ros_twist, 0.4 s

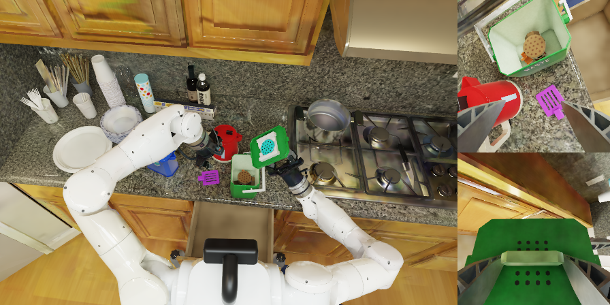R 479 -146 265, 47 63 62, 2 69 -72, 64. L 476 62 195, 17 -33 -93, -87 39 -30, 68. Camera -104 6 1113, 55 1 -83, 3 -100 1

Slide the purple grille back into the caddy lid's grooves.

right_twist: {linear: {x: 0.000, y: 0.000, z: 0.000}, angular: {x: 0.00, y: 0.00, z: 0.00}}
right_gripper: {position: 0.023}
left_twist: {linear: {x: 0.007, y: 0.090, z: -0.096}, angular: {x: 0.19, y: 0.28, z: 0.63}}
left_gripper: {position: 0.068}
